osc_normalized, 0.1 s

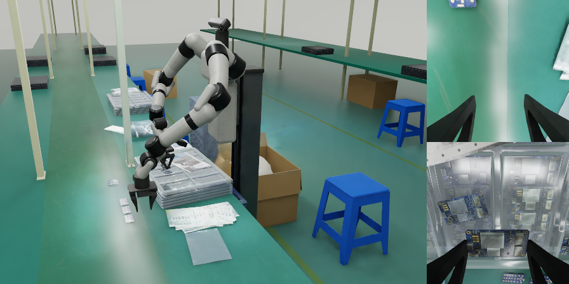R 312 20 129, -4 -1 -100, -10 99 -1, 59. L 469 348 106, 0 1 -100, -100 0 0, 49. Base. Camera 648 1680 853, -31 -89 -34, -95 33 0

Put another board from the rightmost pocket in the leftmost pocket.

[-0.025, 0.155, -0.001, -0.004, 0.011, 0.004, -0.19, 0.000, 0.000, 0.000, 0.000, 0.000, 0.000, -0.11, 0.000, 0.000, 0.000]
